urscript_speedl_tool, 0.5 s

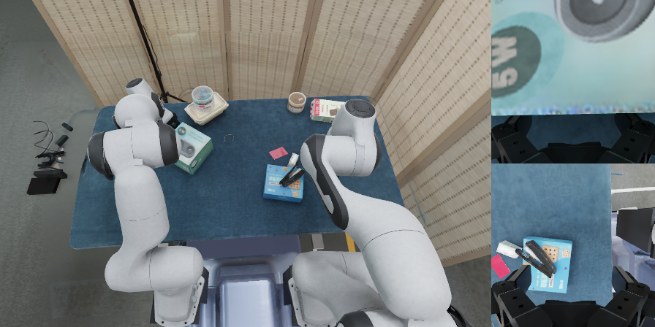R 268 865 418, -1 100 -2, -4 -2 -100, 85. L -333 1132 706, 23 96 -15, -56 0 -83, 85. Camera 1168, 1 89 46, 100 -1 0

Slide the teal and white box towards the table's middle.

speedl(in_tool([0.000, 0.000, 0.000, 0.00, 0.00, 0.00]), a=5) # right
rq_move(0) # right
speedl(in_tool([0.116, -0.008, 0.030, 0.01, -0.01, -0.01]), a=5) # left
rq_move(0) # left
